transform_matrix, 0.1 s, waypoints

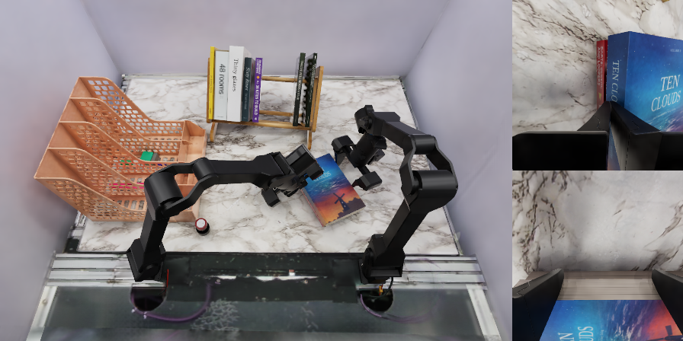R 296 -270 33, -7 16 -98, -90 -43 0, 82. L 250 -114 43, 31 -43 -85, 37 -77 52, 0. Camera -169 17 853, 50 0 -87, 1 -100 1
right matrix: 0.424 -0.903 -0.075 0.296 -0.889 -0.430 0.159 -0.270 -0.175 -0.001 -0.984 0.033; gripper: 0.082
left matrix: 0.876 0.372 0.308 0.250 0.476 -0.769 -0.426 -0.114 0.079 0.520 -0.850 0.043; gripper: 0.000

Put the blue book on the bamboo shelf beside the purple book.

right matrix: 0.429 -0.899 -0.087 0.295 -0.883 -0.438 0.171 -0.268 -0.192 0.004 -0.981 0.032
left matrix: 0.879 0.355 0.317 0.252 0.469 -0.761 -0.448 -0.118 0.082 0.542 -0.836 0.067
